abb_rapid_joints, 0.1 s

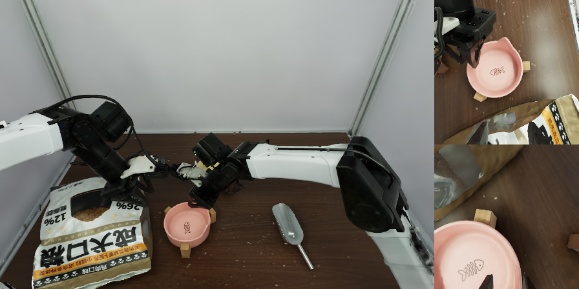R joints 54 130 106 -33 -10 -10, 315 73 83, 18 53 -83, 92 -39 -5, 28. L joints -30 87 76 -63 27 64, 240 175 192, -2 -52 -85, -99 11 -5, 37. Camera -161 9 669, 78 0 -63, -1 -100 0
T_ROB_R: MoveAbsJ [53.5,130.3,105.6,-32.6,-10.2,-10.1], vmax, fine, tool0;
T_ROB_R: g_MoveTo 28.1;
T_ROB_L: MoveAbsJ [-29.7,87.1,75.9,-63.1,27.3,63.9], vmax, fine, tool0;
T_ROB_L: g_MoveTo 37.5;

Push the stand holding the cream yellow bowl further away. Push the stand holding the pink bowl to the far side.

T_ROB_R: MoveAbsJ [51.4,130.1,110.2,-34.8,-5.1,-4.2], vmax, fine, tool0;
T_ROB_R: g_MoveTo 55.2;
T_ROB_L: MoveAbsJ [-33.2,87.7,73.2,-59.2,25.1,59.8], vmax, fine, tool0;
T_ROB_L: g_MoveTo 54.9;
